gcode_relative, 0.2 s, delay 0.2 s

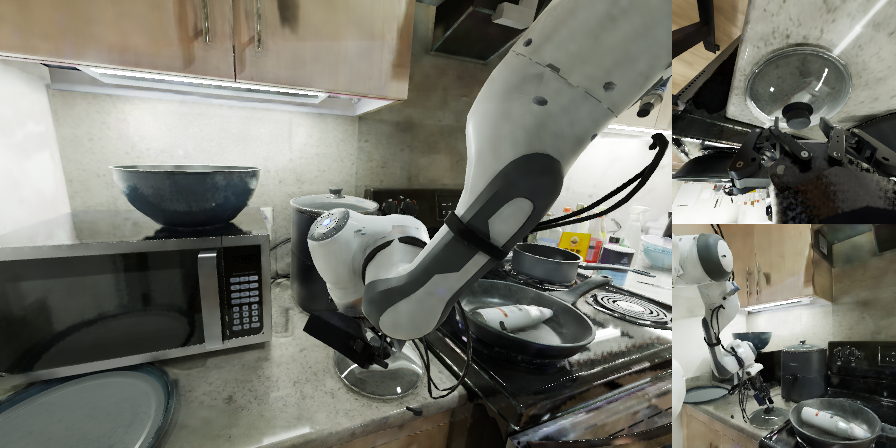R 579 137 -1, 22 -46 -86, 91 42 0, 74. Camera 158 442 386, 88 -41 -24, -41 -91 3

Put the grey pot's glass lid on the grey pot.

G91 G1 X-1.4 Y-0.6 Z0.7 A0.0 B0.0 C0.0 S12.2
